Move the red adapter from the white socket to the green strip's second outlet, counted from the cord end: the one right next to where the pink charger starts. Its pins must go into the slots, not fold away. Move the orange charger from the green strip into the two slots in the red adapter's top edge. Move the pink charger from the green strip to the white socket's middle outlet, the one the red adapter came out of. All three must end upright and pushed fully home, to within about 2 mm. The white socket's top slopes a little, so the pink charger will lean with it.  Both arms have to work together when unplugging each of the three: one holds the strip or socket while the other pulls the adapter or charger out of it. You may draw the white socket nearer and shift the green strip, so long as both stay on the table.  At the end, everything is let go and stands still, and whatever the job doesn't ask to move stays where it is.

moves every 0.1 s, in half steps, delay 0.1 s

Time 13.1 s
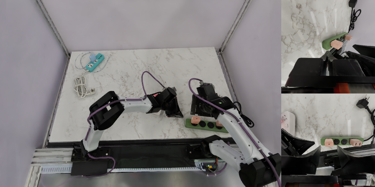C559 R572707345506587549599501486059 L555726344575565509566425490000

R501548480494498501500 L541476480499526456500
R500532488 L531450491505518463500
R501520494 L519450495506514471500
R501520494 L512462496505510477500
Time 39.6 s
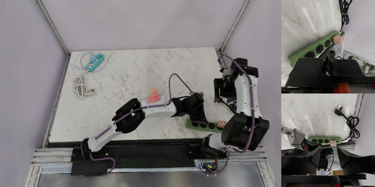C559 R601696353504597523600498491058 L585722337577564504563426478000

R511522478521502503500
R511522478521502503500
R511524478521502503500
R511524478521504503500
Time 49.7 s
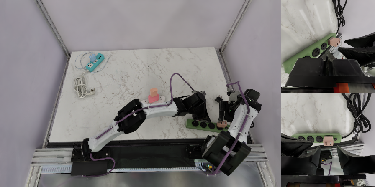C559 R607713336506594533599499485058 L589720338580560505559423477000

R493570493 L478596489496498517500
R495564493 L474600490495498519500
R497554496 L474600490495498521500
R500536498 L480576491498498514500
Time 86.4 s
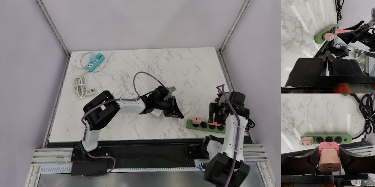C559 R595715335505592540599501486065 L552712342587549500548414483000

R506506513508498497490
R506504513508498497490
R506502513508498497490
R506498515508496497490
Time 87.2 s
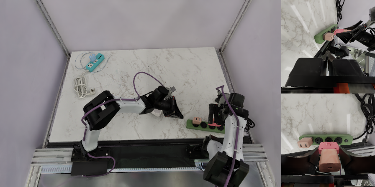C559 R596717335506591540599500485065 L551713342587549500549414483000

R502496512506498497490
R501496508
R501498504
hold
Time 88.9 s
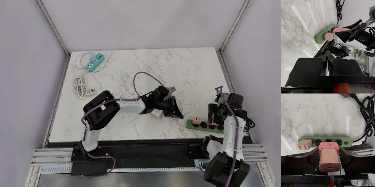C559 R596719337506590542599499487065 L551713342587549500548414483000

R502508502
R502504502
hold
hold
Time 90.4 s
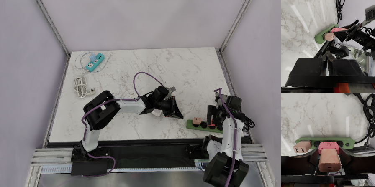C559 R596722337506590543599499487065 L551713342587549500549414483000

R490530473487502506490
R490530475487502506490
R493520483491502505490
R497512490494502503490
R497512490494502503490
R497512490494502503490
R497512490494502503490
R496512488494502503490
R497512490494502503490
R497512490494502503490
R497512490494502503490
R496512488494502503490
R497512490494502503490
R497512490494502503490
R497512490494502503490
R497512490494502503490
R496512488494502503490
R499506494496500503521
R500500500500500500521
R500500500500500500520
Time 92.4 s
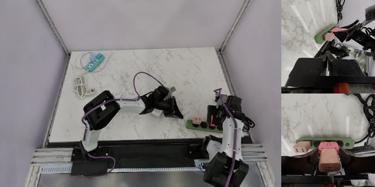C559 R596722337506590543599499487083 L551713342587549500549414483000

hold
R495480491494500503500
R491460481490500503500
R491424481490500503500
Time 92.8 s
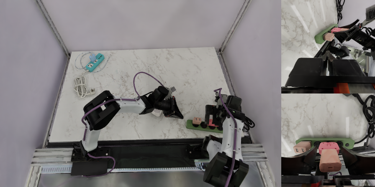C559 R595721336506590543599499487085 L551713342587549500549414483000

R494392487494500503500
R495374497498500500500 L512510498
R492374499498500500500 L524520498
R445414496486502504500 L534530499
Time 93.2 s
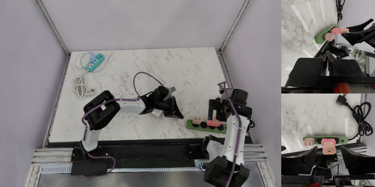C559 R596703339508588547599498488085 L552714342587550499549414484000

R400452495479502505500 L544530497
R383508487473508506473 L553516500
R400538483472522502473 L557508506503496493500
R450556487479534497480 L554504510505494493500
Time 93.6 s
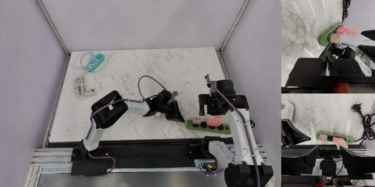C559 R577699340497592540600502503059 L556723339585552496551415483000

R476572491485534494500 L550506511503492493500
R495572497493530493500 L536498511503492493500
R503562506499524494500 L528490512503492493500
R506534511505518493500 L520480513503492493500
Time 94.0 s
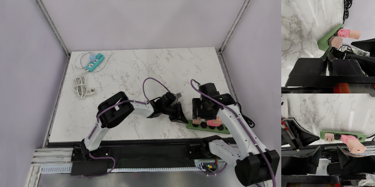C559 R572711338501595531600502494058 L560726339586552497550415483000

R508516513505514493500 L518476513503492493500
R510502511505512493500 L518478511503494495500
R511500506503510493500 L516480512501494496500
R512502502501508492500 L516480510501496496500
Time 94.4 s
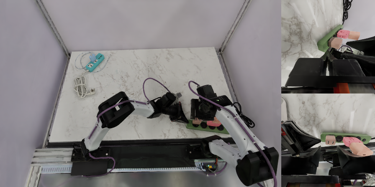C559 R571713339501594534600502491058 L562725340586550499549415483000

R514502500499508492500 L509488505
R512502498499506492500 L502498502
R510502499499504496500
R506500497
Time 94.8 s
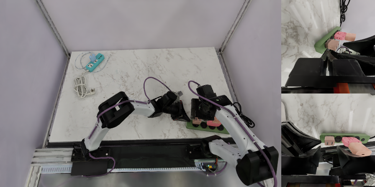C559 R573713340505594534599500488058 L563723341587549500549414484000

R504500497
R501502496
R501502496
R501502496
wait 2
L503512495
L509522491
L509532491
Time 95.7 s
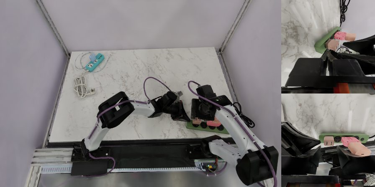C559 R573713340505594533599499488058 L563724341587549500548414484000

L505540493
R502518500498502500500 L500538498500500502500
R502538502500504502500 L494536501501498504500
R501550504 L488542500499498508500
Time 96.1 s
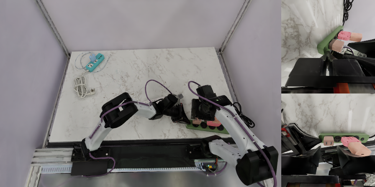C559 R574715338506595531599498487058 L564728339587549499548414484000

R498550512507502503500 L481556497496498515500
R493536521509500505500 L483544496498498512500
R492528526511500504500 L485534496498500510500
R490512526511500504500 L483534496498500510500
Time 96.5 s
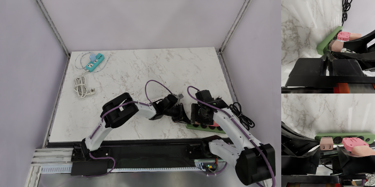C559 R575723337507595530599498486058 L565728340588548499547413483000

R489504524511500504500 L483534496498500510500
R491498522509498505500 L483534496498498510500
R491496518509498503500 L483534496498498510500
R492498513507498503500 L484534498498498510500
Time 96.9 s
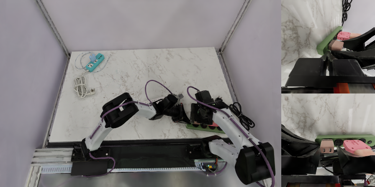C559 R574724338506595532599498485058 L565728340588548499547413483000

R492498513507498503500 L483534496498498510500
R494498511 L485532496498500510500
R495498507 L485532496498500510500
R497498505 L485532496498500510500
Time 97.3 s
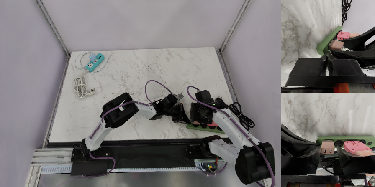C559 R574724340506594534599499485058 L565728340588548499547413483000

L485532496498500510500
L485532496498500510500
L485530496498500510500
L485530496498500510500
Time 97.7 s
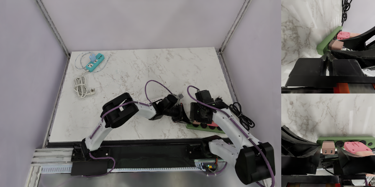C559 R574724340505594534599500486058 L565728340588547499547413483000

L487530494498500510500
L487530494498500510500
L487530494496500511500
L485530496496500511500
L485530496498500510500
L487530494498500510500
L487530494496500511500
L487530494496500511500
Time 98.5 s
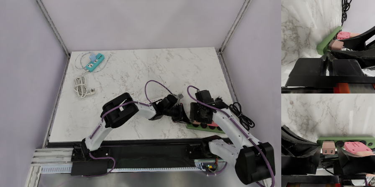C559 R573724340505594534599500486058 L565728340588547499546413483000

R500500498498502500460 L487530496496500511500
R500500498498502500460 L487530494496500511500
R500500498500502500460 L487530494496500511500
R500498500500502500460 L487530494496500513500
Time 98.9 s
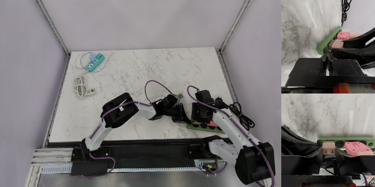C559 R573724340504594534599500486041 L565728340588547499546413483000

R502498500500502500460 L487528494498500510500
R502500500498502498460 L487526496498500510500
L484546500496500513500
L480564503494498515500
R501490506502502500490 L478570503494498517500
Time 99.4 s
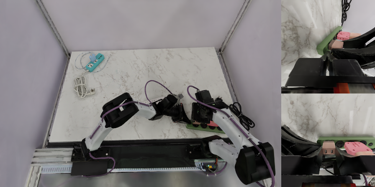C559 R573724340504594534599500486041 L565728340589546499545413483000

R500482514 L478578501495498519500
R500472514504502499490 L476578502495496523500
R498462516 L476576502496494525500
R498454514506500501490 L476576502496492527500
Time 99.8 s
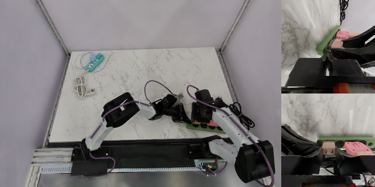C559 R573724340505595532599499486041 L565728340590544497542411482000

R498448512508500501490 L474578504496492527500
R498444514508500501490 L474578504496492527500
R498446510506500501490 L473578506496492527500
R500464502 L474578504496492527500
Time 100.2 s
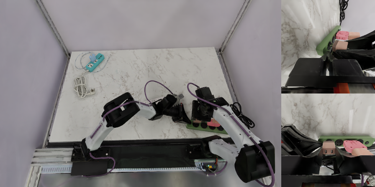C559 R573718341505594534599500486042 L565728340590543497542411482000

R503476493 L474578504496492527500
R501480496 L474576502496492527500
R500482502 L474578504496492527500
R499482506 L484542500497492521500
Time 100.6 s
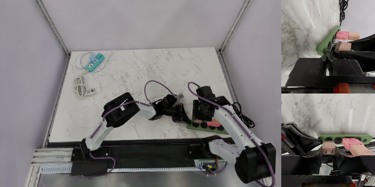C559 R573717339505595531599499486042 L565728340590543497542411482000

R499484508 L491506497500494512500
R498484510 L491506497500494512500
R498484510 L490508501500494512500
R498486510 L490510501500494512500
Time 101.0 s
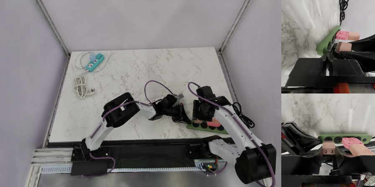C559 R573716340505595532599499486042 L565728340590543497542411482000

R499490506 L490510501500494512500
R501496504 L490510501500494512500
L490508501500494512500
L490510501500494512500
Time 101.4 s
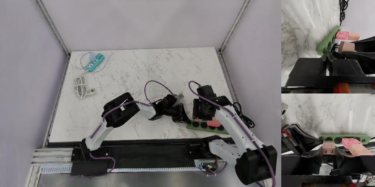C559 R573715341505594534599500486042 L565728340590543497542411482000

L490510501500494512500
L490510501500494512500
L490510501500494512500
L490510501500494512500
L490510501500494512500
L490510501500494512500
R499474504498500500490 L498494502502496502500
R497448509 L505480505506500489500
R491408534498496500490 L505480505506500489500
R487388548496492501490 L505484505505500491500
R487372565490488500490 L505484503503500493500
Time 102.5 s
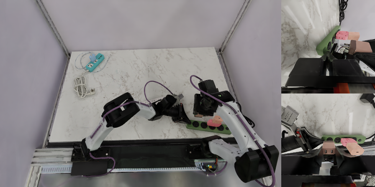C559 R572701347504593537599501486042 L565728340591542497541411481000

R488364571488486498490 L507484503
R480368580484482498490 L505460505506500489500
R468374586484478498490 L505436509511500482500
R440414588482472501490 L496422511511500480500
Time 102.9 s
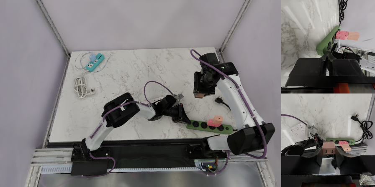C559 R569678365503593537600501491042 L565728340591541498540410481000

R418452585480468501490 L487406510511502480500
R396490574482464501490 L477402509509502482500
R383504572488464504490 L473396512509502480500
R378520565495466505490 L479382505509500480500
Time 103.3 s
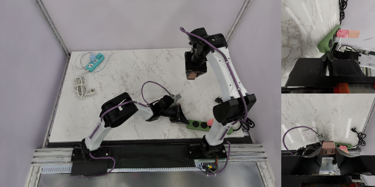C559 R556671384498594534600501504042 L559729339590544498543412480000

R377528557497468507490 L487360496509500476500
R380558520488472502490 L484328474512500472500
R383584489482476499490 L473310457514498470500
R394606455475480496490 L450326437512494472500
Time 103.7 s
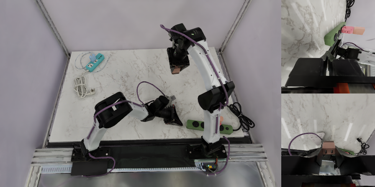C559 R538678391492595530598502519042 L550726336587550499549415483000

R401614444477486495490 L441348420510494474500
R405620446484492498490 L434376413507492479500
R405618449492496501490 L433392415505488481500
R411612457499498506490 L443404428505486479500
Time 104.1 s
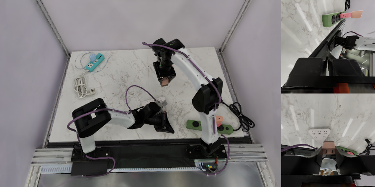C559 R525696382496599516596499527042 L534720320584554501554418482000

R415598462503498510490 L454410438504486475500
R438574477508502511490 L478416461502488473500
R456556488510504511490 L494422477502488471500
R473528496510504511490 L517418493501490469500
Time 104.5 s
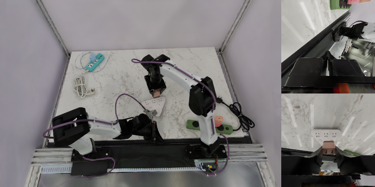C559 R516712376495599515596500529042 L522721310581558505558421483000

R484510498507504509490 L529412502501494467500
R490494498507502507490 L539404506503496463500
R493490493505502505490 L542400508503496463500
R497490490 L542400508503498463500
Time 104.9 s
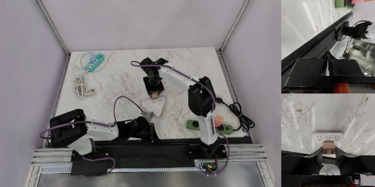C559 R514714377493598517596502528042 L521722309580560506560422484000

R498490488 L541400506501498464500
R498490488 L539404504503500465500
R497492490 L537418507503500469500
R497498494 L533438505504502475500
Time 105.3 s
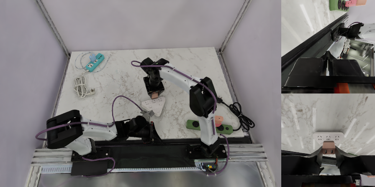C559 R514713376492598518596503527042 L523715310584553508554417485000

L525460502504502483500
R502506500 L514480498500502490500
R502504500 L504494497
hold
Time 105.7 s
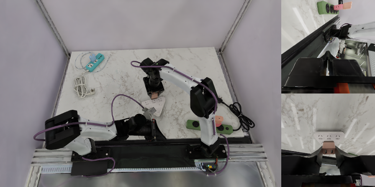C559 R514713376492598518596503528042 L526709311589545509546413484000

L498506498
L498508498
L498508500
L498508500
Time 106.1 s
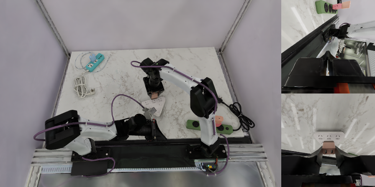C559 R514713376492598518596503528042 L527709310589545508546413484000

L498508500
L498508500
L498508500
L498508500
R500508500 L498508500
R498514498498502498490 L498506500
R498516498 L498504500
R500520498
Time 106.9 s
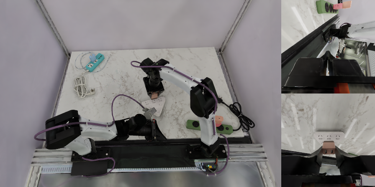C559 R514713376492598518596503527042 L527710310589546508546413484000

R500522498495502497490
R500524498
R500522498
R500524498495500497490
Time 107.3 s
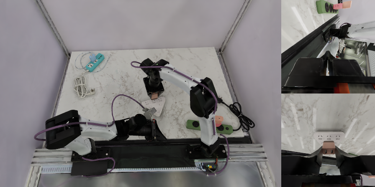C559 R514714376492598518596503527042 L527710310589546508546413484000

R500522498
R500522498495500497490
R500520498
R500520498
R500520498
R500518498
R500510498
hold
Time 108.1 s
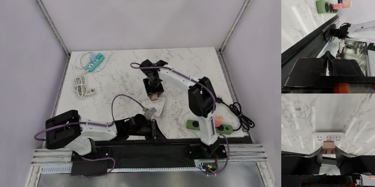C559 R514716375494599516596502527042 L527710310589546508546413484000

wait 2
R498502498
R497506496498500498490
R499510496
R499512496
R499512496497500496490
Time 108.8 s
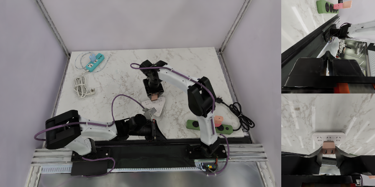C559 R514717375494599516596501527042 L526710310589546508547413484000

R499512496
R498512498495500497490
R500512498
R500512498
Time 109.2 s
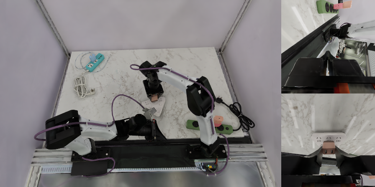C559 R515720375496599514596500527042 L526710310589546508547413484000

R500510498497500496490
R500506500
R500504500
hold
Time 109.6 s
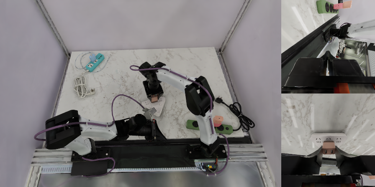C559 R515721375497599513596500527042 L526710310589546508547413484000

R498496500
R498494500
R498494500
R498494500
R498494502
R498494502
R499494504
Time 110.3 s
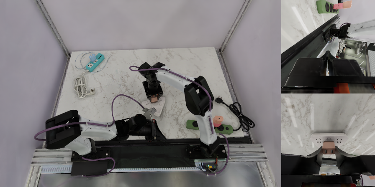C559 R514721375497599512596500527042 L526710310589546508547413484000

R500496502
hold
hold
hold
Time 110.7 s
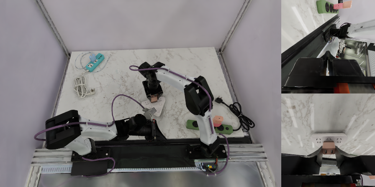C559 R514721375497599513596500527042 L526710310588546508547413484000

R502506500502500502490
R502512498
R505520493
R506528489498500500490
R510532484496500499490
R513538480493500495490
R515544476491500493490
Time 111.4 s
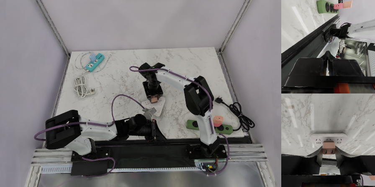C559 R514722374496599513596500527042 L526710310588546508547413484000

R518552471489500492490
R518550471489500492490
R516548473489498492490
R515540476489498494490
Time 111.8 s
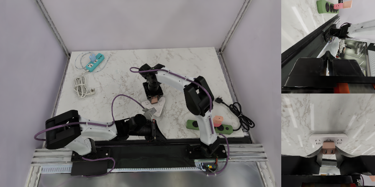C559 R515723374497599513596500527042 L526710310588546508547413484000

R515540476489498494490
R510524484493500497490
R503508493498500500490
R503508493
R505510493
R503510493
R503510493
R503510493
R505510493
R503510493
R503510493
R503510493
R503510493
R503510493
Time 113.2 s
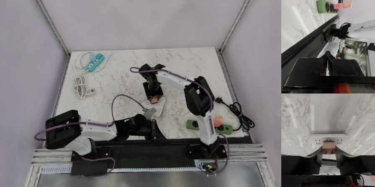C559 R515723374496599513596500527042 L526710310588546508547413484000

R503510495
R503510495
R502506498498500498530
R500502500500500500530
R500502500500500500529
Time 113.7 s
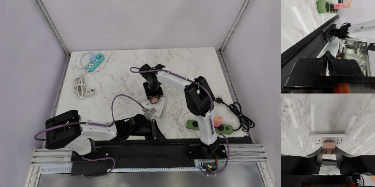C559 R515724374497599513596500527067 L526710310588546508547413484000

hold
R500474502498500498500
R506454499495500497500
R507424505
